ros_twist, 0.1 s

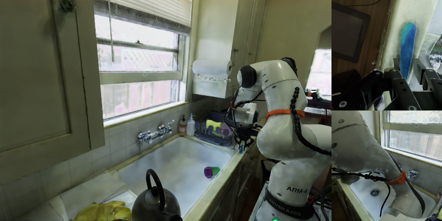R 289 -545 29, 0 3 -100, 97 26 0, 28. Camera 13 621 609, 64 -72 -28, -74 -67 3

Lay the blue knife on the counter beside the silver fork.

twist: {linear: {x: 0.000, y: 0.000, z: 0.000}, angular: {x: 0.00, y: 0.00, z: 0.00}}
gripper: {position: 0.028}
